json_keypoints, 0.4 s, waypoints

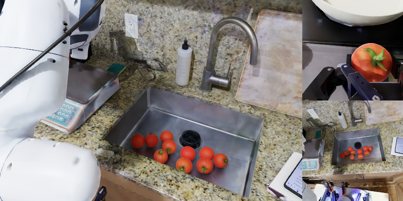R 534 562 265, 0 70 -71, 99 11 11, 60. Camera -92 -307 825, 66 41 -63, 53 -85 0
{"arm": {"points": [534.2, 477.6, 350.5, 494.3, 557.1, 260.6, 573.0, 566.2, 269.1]}}

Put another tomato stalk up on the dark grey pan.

{"arm": {"points": [533.3, 475.2, 347.2, 483.8, 553.5, 256.2, 581.6, 564.8, 266.7]}}
